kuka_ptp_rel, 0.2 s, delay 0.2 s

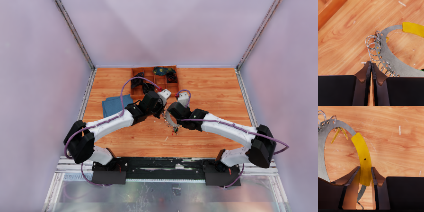R joints 56 78 58 -38 35 35, 239 -89 143, 71 5 -71, 15 -99 8, 18. L joints -47 82 54 -10 -2 -2, 277 16 148, 57 -56 -61, -69 -72 2, 3. Camera -167 19 944, 51 2 -86, 1 -100 -1

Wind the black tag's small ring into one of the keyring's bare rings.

R: GRIP(0.0)
L: PTP_REL {A1 0.11, A2 0.06, A3 -0.01, A4 0.09, A5 0.09, A6 0.03}
L: GRIP(0.0)
